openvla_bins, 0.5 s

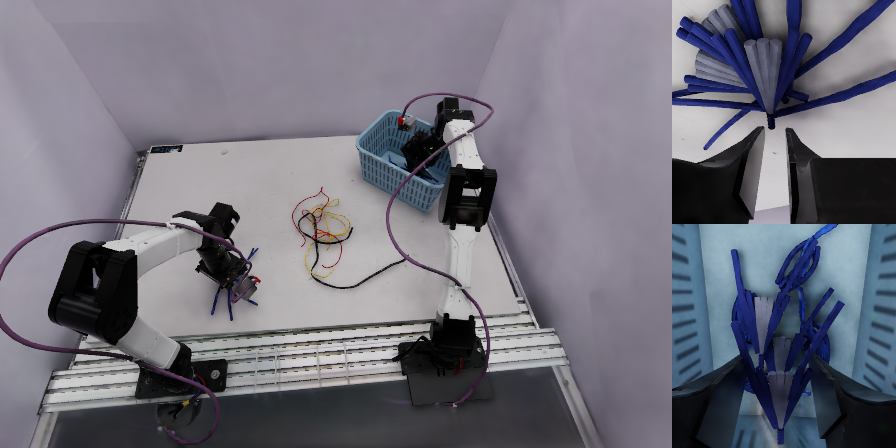R 246 -176 1080, -46 20 87, 60 -65 47, 52. L -314 133 924, 0 58 81, -54 68 -49, 20. Camera 864, -1 -57 -82

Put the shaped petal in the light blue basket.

128 130 131 127 130 126 134 128 130 128 128 128 128 61
